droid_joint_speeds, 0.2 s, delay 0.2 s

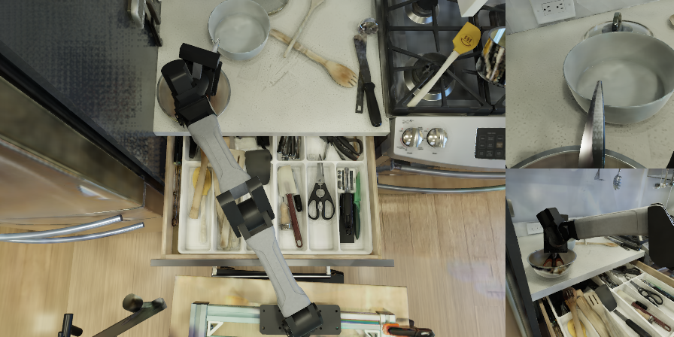R joints 28 160 145 -19 35 28, 643 249 62, 87 -19 -45, -26 -96 -11, 46. Camera 149 123 1022, 23 0 -97, 0 -100 1

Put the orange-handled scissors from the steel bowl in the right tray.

[-0.01, 0.03, 0.08, -0.08, -0.01, 0.00, 0.38]
